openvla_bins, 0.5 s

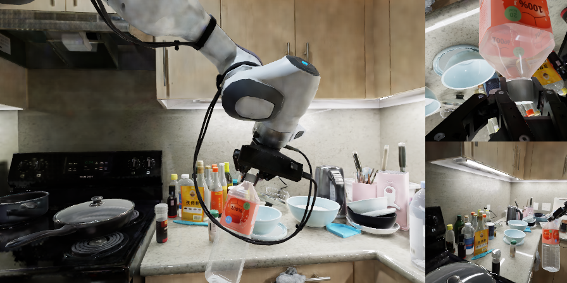R 106 111 598, -17 73 66, -95 -30 9, 32. Camera 387, -2 -100 -1

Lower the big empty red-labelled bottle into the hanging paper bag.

146 183 125 130 134 136 2
